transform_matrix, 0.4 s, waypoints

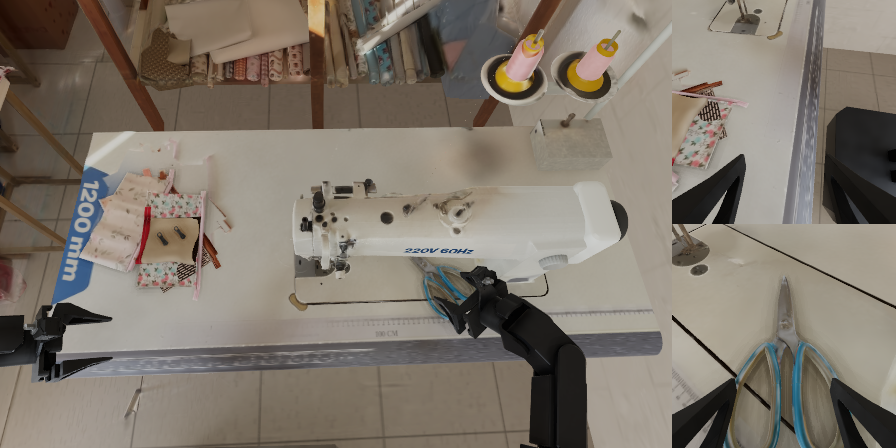R 628 -457 32, 60 51 -61, 64 -77 -1, 74. L 528 156 118, 15 -77 -62, -98 -19 0, 61. Base. Camera 424 -201 827, 40 -3 -92, -2 -100 3
right matrix: 0.475 0.640 0.604 0.628 0.383 -0.769 0.512 -0.457 0.792 -0.012 -0.610 0.032; gripper: 0.074
left matrix: 0.115 -0.982 0.152 0.528 -0.610 -0.191 -0.769 0.156 0.784 -0.004 -0.620 0.118; gripper: 0.061
base: 0.000 0.000 0.000

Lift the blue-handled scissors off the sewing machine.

right matrix: 0.474 0.642 0.602 0.628 0.386 -0.767 0.513 -0.458 0.791 -0.011 -0.612 0.030
left matrix: 0.111 -0.981 0.159 0.529 -0.608 -0.193 -0.770 0.156 0.786 -0.011 -0.618 0.118; gripper: 0.062
